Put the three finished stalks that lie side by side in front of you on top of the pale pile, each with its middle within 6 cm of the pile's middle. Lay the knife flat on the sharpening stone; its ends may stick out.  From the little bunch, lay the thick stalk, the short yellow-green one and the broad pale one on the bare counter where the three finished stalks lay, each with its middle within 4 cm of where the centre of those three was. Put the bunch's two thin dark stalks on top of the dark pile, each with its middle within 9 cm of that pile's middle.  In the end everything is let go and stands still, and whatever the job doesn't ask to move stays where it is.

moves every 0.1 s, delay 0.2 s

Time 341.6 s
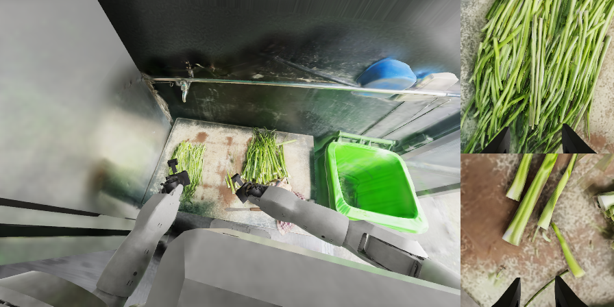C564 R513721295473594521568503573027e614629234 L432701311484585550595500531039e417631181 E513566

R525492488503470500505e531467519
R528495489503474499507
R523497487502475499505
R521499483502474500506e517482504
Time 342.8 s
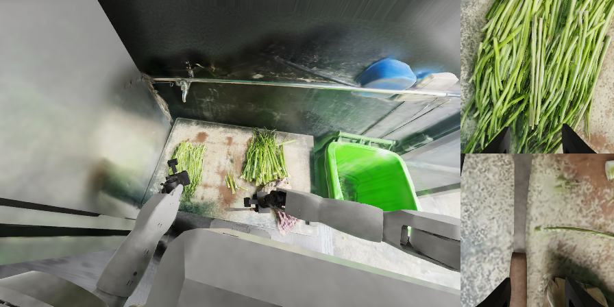C564 R529724279462592500493498600041e631614240 L432701311484585550595500531039e417631181 E513566

hold
hold
hold
hold
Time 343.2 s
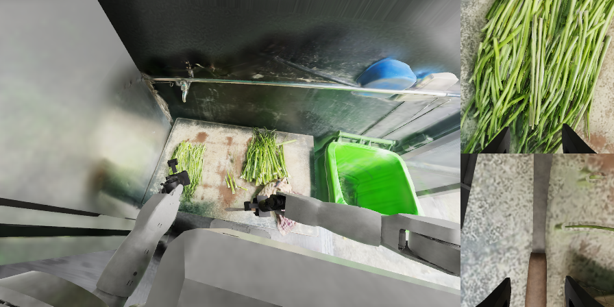C564 R530727275462593497493500600041e631615237 L432701311484585550595500531039e417631181 E513566

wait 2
R500502499
R500505499500502499500
R499505500e495512482
R499507499500502500500e494515477
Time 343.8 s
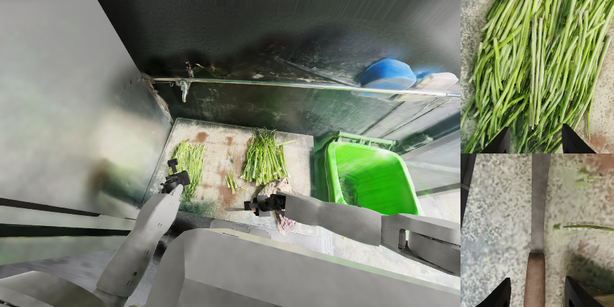C564 R530727276462593498494500600041e631616236 L432701311484585550595500531039e417631181 E513566

R498510493
R499512486498501500500
R500509492e494511483
R500507499e493512482
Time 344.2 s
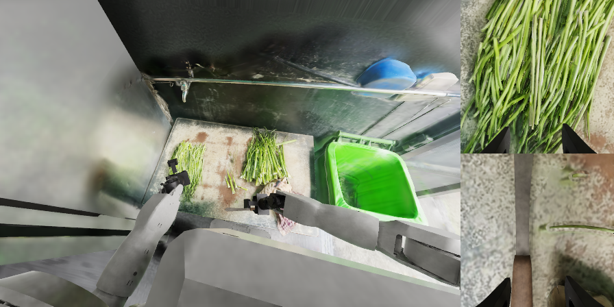C564 R530730275462593499496500600041e629620231 L432701311484585550595500531039e417631181 E513566

R499507497500501500500
R499510491
R499509495
R501507499e494506492
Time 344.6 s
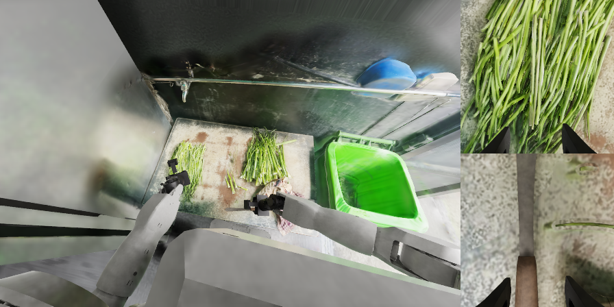C564 R529731276462592500498500600041e627623227 L432701311484585550595500531039e417631181 E513566

R501506498e495506490
R501507495
R501507496
R502506497
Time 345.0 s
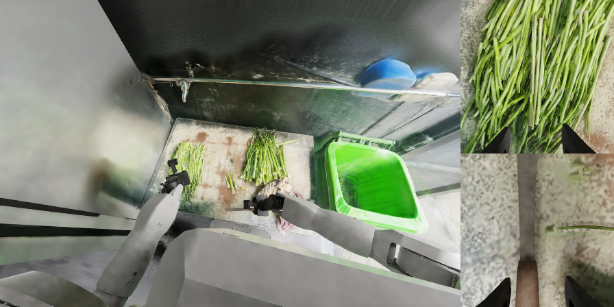C564 R529732277461592499498500600041e626624225 L432701311484585550595500531039e417631181 E513566

R502507497
R500500500500500500500
R500500500
hold
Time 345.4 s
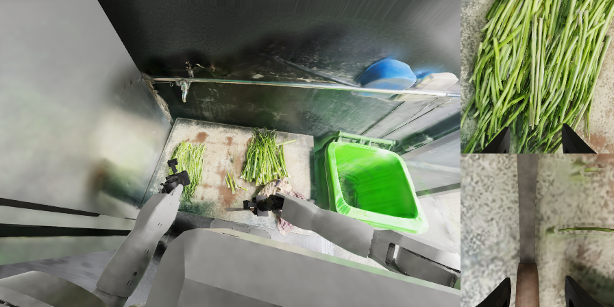C564 R529733277461592499497500600041e626625225 L432701311484585550595500531039e417631181 E513566

hold
R500501497500500500496
R499501495
R498502493500500500493
R496502491
R497503493
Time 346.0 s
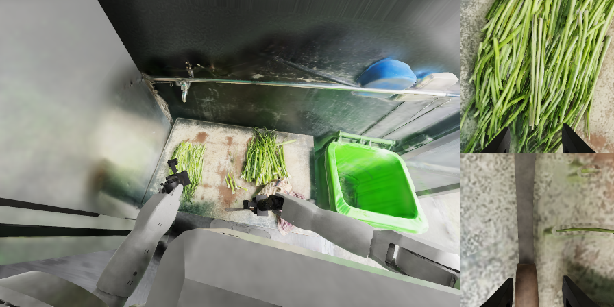C564 R528733277461592500498499600035e626625225 L432701311484585550595500531039e417631181 E513566

R498504495
R499504498
R499504498
R500505498e496504495
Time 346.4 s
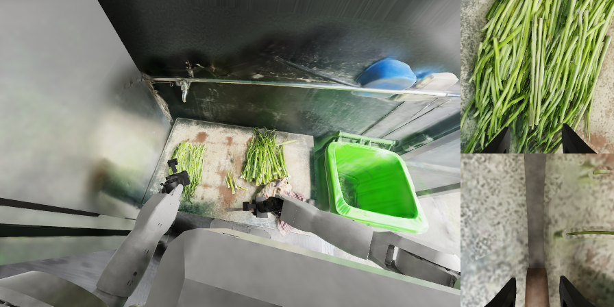C564 R528734275461592500498499600033e625625224 L432701311484585550595500531039e417631181 E513566

R501505498e495504494
R501507496
R500500500
hold
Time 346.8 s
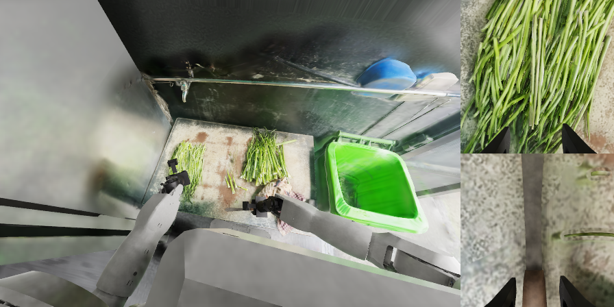C564 R528734276460592500498499600033e625626223 L432701311484585550595500531039e417631181 E513566

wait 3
R500501500500500500481
R500501499500500501481
R500501499500500501491
R501500499500500500495
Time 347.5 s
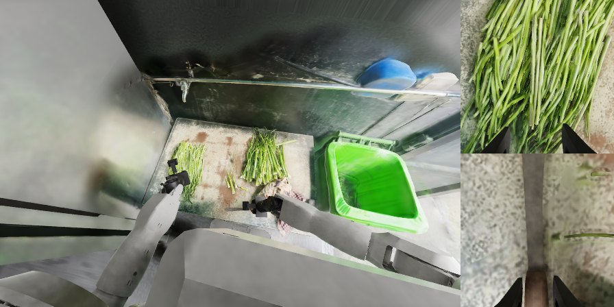C564 R527734276461592500498499600019e624626223 L432701311484585550595500531039e417631181 E513566

R500500499500500500495
R500500499500500500495
R500500499500500500505
hold
R501490499500500500490
R502480499
R508464499500501502490
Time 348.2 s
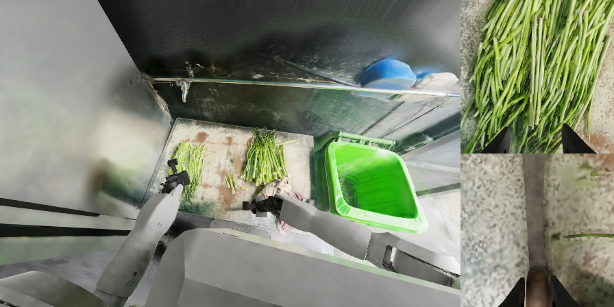C564 R527734276461592500498499600019e626625222 L432701311484585550595500531039e417631181 E513566

R517454500500502502490
R532454501501512502490
R542457503502522503490
R545467499501526503490
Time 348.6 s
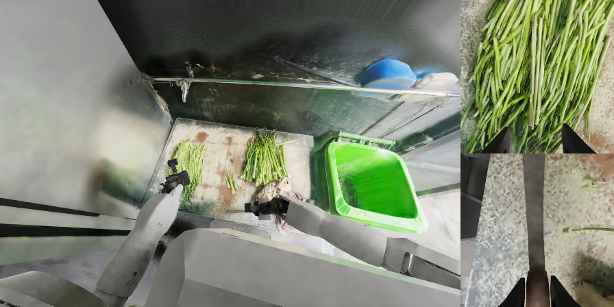C564 R532720274458591502503500600019e633620216 L432701311484585550595500531039e417631181 E513566

R542480482498525503490
R536487479498524503490e515484449
R533488484499524502490e511485453
R531487491500527503490e507486458
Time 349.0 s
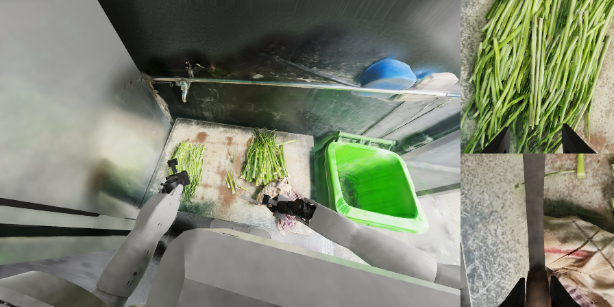C564 R548711276459589518535498593019e643612203 L432701311484585550595500531039e417631181 E513566

R534488489500528502490e507484459
R537491488499529501490e506484461
R538494486499529501490e504485463
R535496487499529501490e502487467
